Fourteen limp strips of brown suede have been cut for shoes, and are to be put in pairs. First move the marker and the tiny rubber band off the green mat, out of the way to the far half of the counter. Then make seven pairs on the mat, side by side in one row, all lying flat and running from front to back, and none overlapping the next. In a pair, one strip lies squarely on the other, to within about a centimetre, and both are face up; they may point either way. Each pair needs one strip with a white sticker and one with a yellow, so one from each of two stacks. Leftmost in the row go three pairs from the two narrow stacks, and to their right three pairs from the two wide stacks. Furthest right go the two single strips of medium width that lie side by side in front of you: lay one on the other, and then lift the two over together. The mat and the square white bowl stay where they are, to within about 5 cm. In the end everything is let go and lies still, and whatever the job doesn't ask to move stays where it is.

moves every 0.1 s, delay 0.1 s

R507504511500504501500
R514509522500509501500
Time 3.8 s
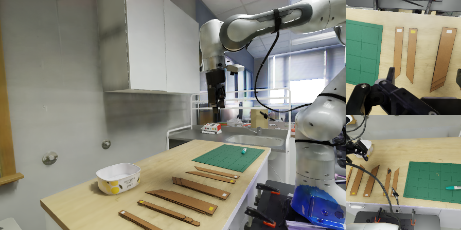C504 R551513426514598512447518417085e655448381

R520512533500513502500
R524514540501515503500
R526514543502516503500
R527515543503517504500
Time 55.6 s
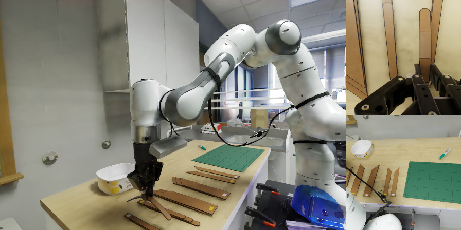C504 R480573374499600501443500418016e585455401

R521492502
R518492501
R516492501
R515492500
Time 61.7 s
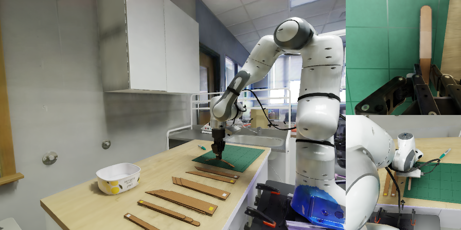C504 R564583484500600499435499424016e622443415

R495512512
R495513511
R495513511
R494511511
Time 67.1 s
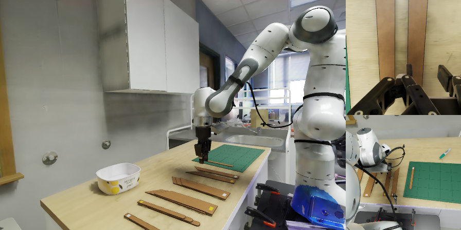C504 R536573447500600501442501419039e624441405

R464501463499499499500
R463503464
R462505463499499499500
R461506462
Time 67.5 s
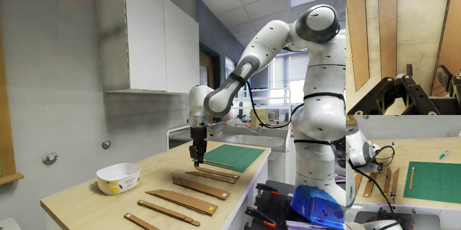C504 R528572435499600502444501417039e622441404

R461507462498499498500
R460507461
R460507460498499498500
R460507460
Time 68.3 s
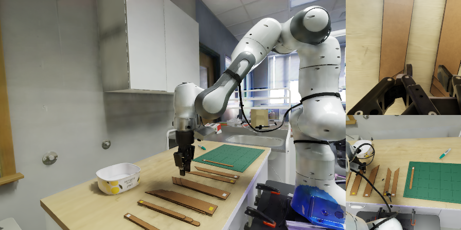C504 R510572412498600501449500414039e612443404

R460508462
R460509463
R460511462
R460513461
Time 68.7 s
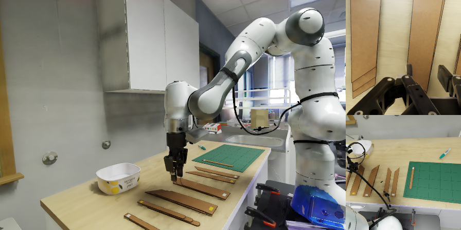C504 R502572400498600501450500414039e605445403

R462515464
R465521469
R468525473
R476523483
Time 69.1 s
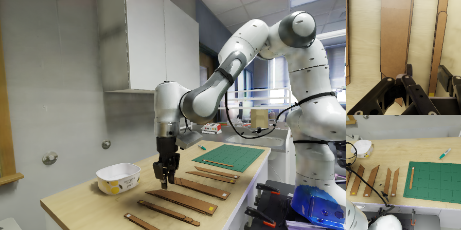C504 R494573390499600501450500414039e597448403

R480526488
R483527492
R484524494
R485525495
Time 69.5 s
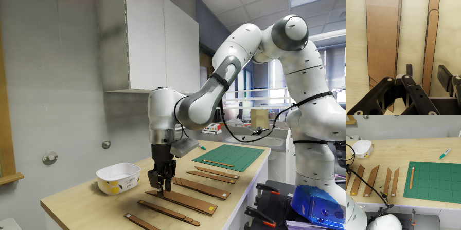C504 R491578387501600501450501414039e592451403

R486524496
R486523496
R487519497
R487518497
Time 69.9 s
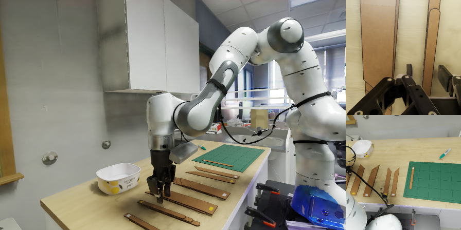C504 R491583386501600501450501414039e589452403

R487517498
R488518498
R488518498
R488517498
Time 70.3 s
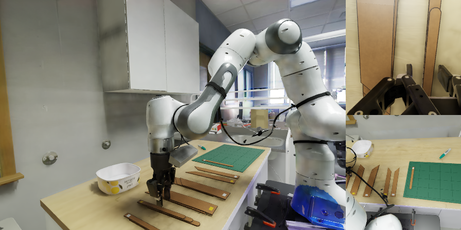C504 R491585386501600501450501414039e587453403

R488515498
R488513499
R488511499
R488510499
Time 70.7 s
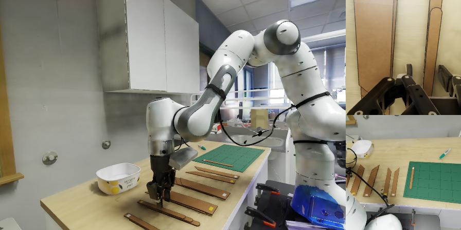C504 R491586386501600500450501414039e586454403

R488510499
R489510499
R490510499
R493508499
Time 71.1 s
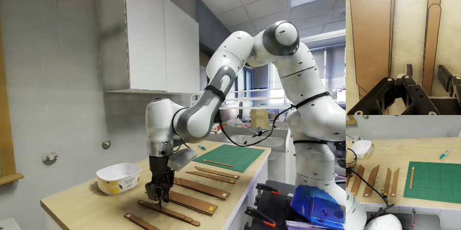C504 R489587386501600501449501414039e585455403

R496504499
hold
R500498500
R501497501
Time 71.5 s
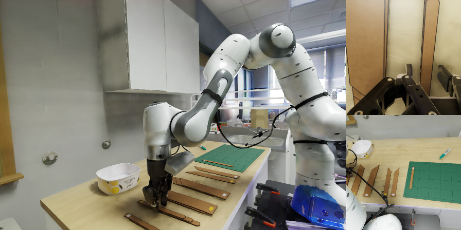C504 R487590385500600501449501414039e583456403

R502497501
R503498501
R503498501
R503498501
R503498501
R503498501
R503498501
R502498499
R501499498500501500500
R502499498
R502500498
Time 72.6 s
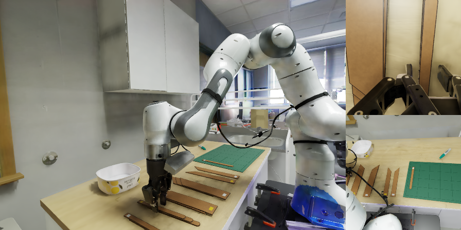C504 R487589385500600501448500414039e583456403

R502500499
hold
hold
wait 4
R501500500500500499461
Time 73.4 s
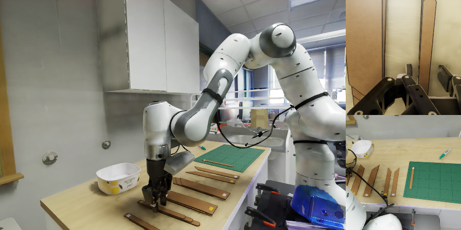C504 R487589385500600501448501415039e583456403

R501500500500500500461
R500500500500500500464
R500500500500500500473
R500500500500500500482
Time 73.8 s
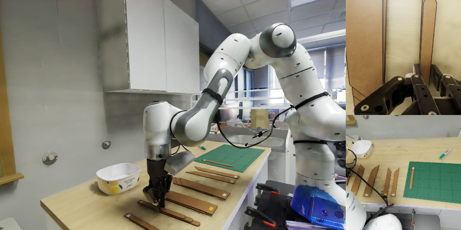C504 R487589385500600501448501415017e583456403

R500500500500500500484
R500500500500500500484
R500500500500500500484
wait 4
R501479500
R502458501
R512450503
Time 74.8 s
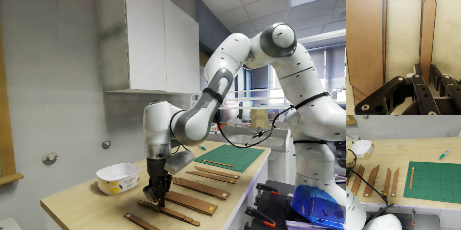C504 R487588385500600501448501415016e584455403

R521449505
R528462505
R531476506
R528486506
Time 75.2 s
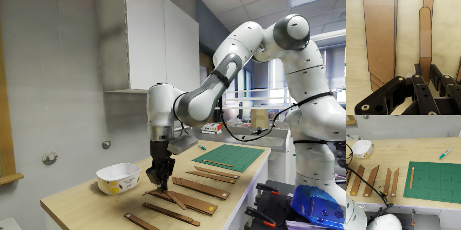C504 R491574387499600502446502416016e594450402

R524492506
R519494505498498499490
R515495504
R512495504
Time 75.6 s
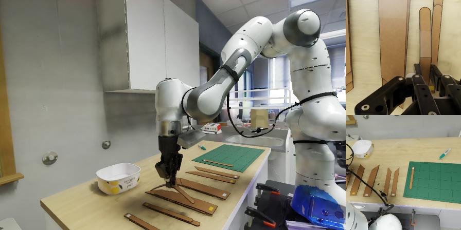C504 R498571388500600502446502416016e601446401

R511495503
R510495503
R509495503
R506496502
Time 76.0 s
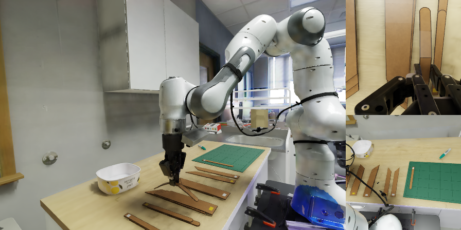C504 R501570389500600502446502416016e604445401

R504497501
R502498500
hold
R500499500498498499490
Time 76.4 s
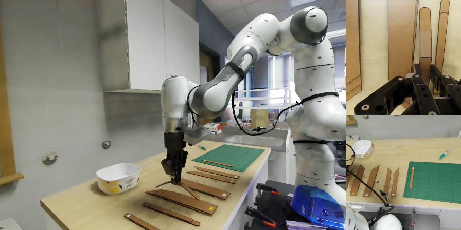C504 R502569390500600502446502416016e605445401

R500499500498498499490
hold
R507499511
R513499522499501500490
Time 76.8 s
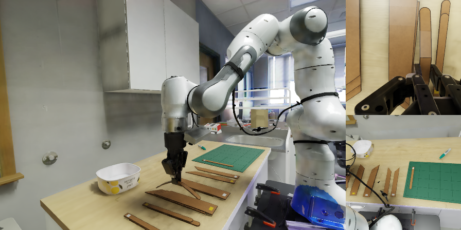C504 R502569390500600501447501415016e606445401

R520500533
R526500540500503500490
R527499541501503501490
R528499541501503501490
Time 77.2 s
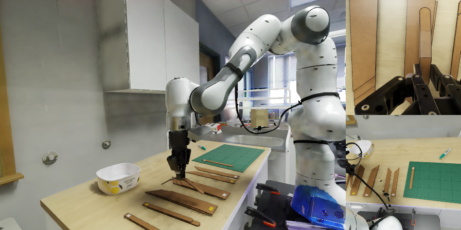C504 R507569399502600500446501416016e609444402

R527499541501503502490
R526499540500503502490
R525500541500503502490
R524500541500503503490
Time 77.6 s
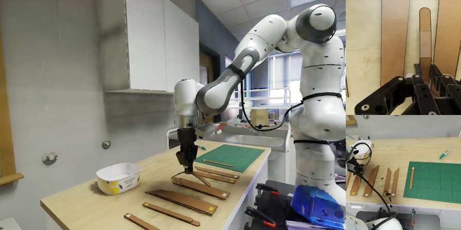C504 R516569411503600500444502417016e616442402

R523500540500503503490
R523500540501503503490
R523500541501503503490
R523500541501503503490
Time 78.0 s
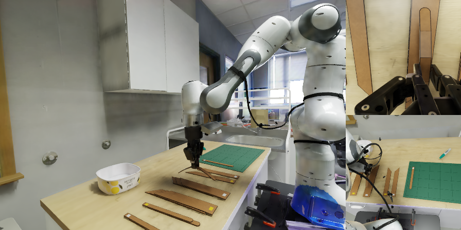C504 R524569423503600500441502419016e621441403

R523500542501502503490
R523500543501502503490
R522500543502502503490
R522500543502502503490
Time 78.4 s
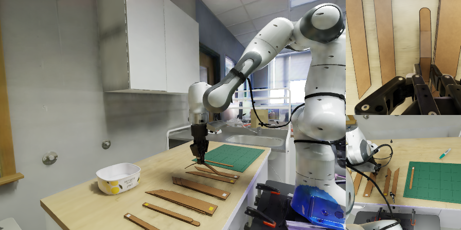C504 R532569435503600499439501421016e625441403

R523500544502502503490
R523501544503502502490
R523501546503502502490
R523501546503501502490
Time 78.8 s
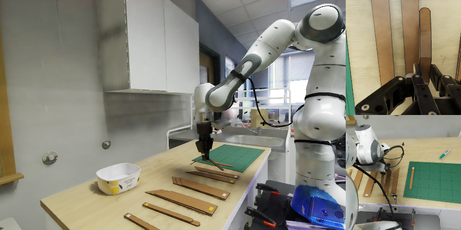C504 R539569447502600498436499423016e629441404

R522501546503501502490
R523501546503500501490
R523501547504500501490
R522501546504499501490
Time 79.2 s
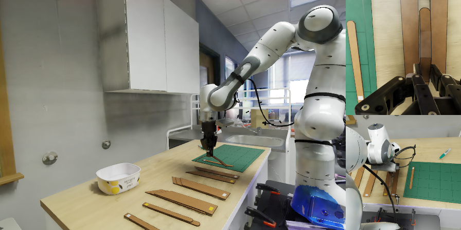C504 R547569459501600497435499424016e630441405

R522501547503499501490
R522501548503499501490
R521500550503499501490
R520504551504499500490
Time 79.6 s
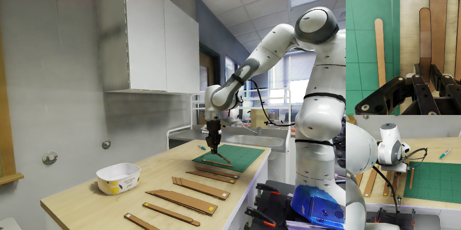C504 R555569470500600497435498424016e631441406

R519508552504499500490
R514521545503499499490
R510530538503499498490
R504530529503499498490
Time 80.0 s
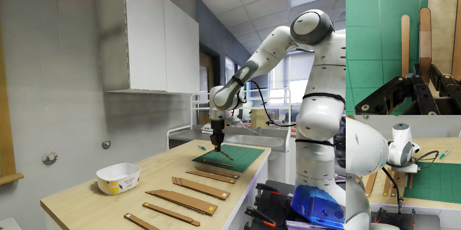C504 R563570480499600498435498424016e631441408

R498531522503499498490
R495529518
R494526515
R495520514
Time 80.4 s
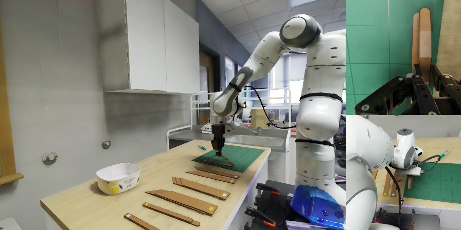C504 R564578483500600499435499424016e625442413

R495518513
R494516512
R494516512
R495516511
